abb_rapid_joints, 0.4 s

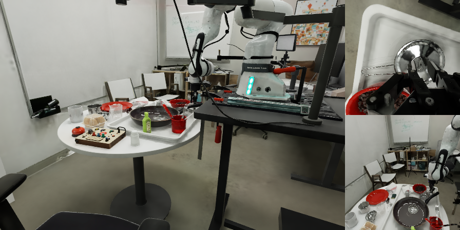R joints -46 53 2 -122 -16 174 -47, 380 -326 54, -1 1 -100, -32 95 1, 28. Camera -16 935 430, 39 -86 -33, -91 -42 0
MoveAbsJ [-45.6,53.1,2.0,-121.7,-15.7,174.0,-47.1], vmax, fine, tool0;
g_MoveTo 28.5;

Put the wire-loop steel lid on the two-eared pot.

MoveAbsJ [-45.7,54.0,2.0,-121.0,-15.5,174.5,-47.9], vmax, fine, tool0;
